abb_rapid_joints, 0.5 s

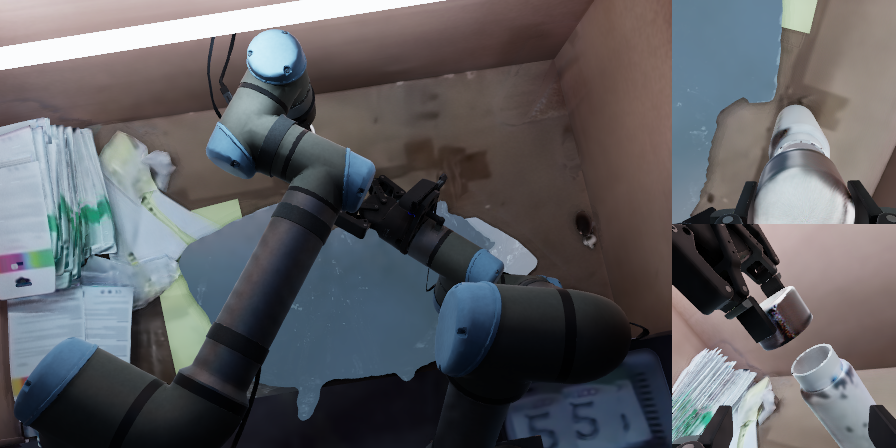R joints 76 -56 131 -236 -32 18, 579 -81 189, 71 68 -16, 51 -66 -55, 88. L joints 54 -57 60 -94 -93 -146, 660 -26 234, 0 -2 -100, 94 33 -1, 61. Camera 224 -18 1405, 23 -4 -97, -17 -99 0
T_ROB_R: MoveAbsJ [75.9,-56.2,131.1,-236.4,-31.9,18.4], vmax, fine, tool0;
T_ROB_R: g_MoveTo 87.6;
T_ROB_L: MoveAbsJ [53.8,-57.0,59.7,-94.1,-92.6,-145.6], vmax, fine, tool0;
T_ROB_L: g_MoveTo 61.3;

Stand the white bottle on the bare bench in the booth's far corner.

T_ROB_R: MoveAbsJ [79.8,-59.5,131.3,-218.8,-43.5,-24.3], vmax, fine, tool0;
T_ROB_L: MoveAbsJ [53.4,-56.2,60.7,-95.1,-91.6,-146.9], vmax, fine, tool0;
T_ROB_L: g_MoveTo 21.7;
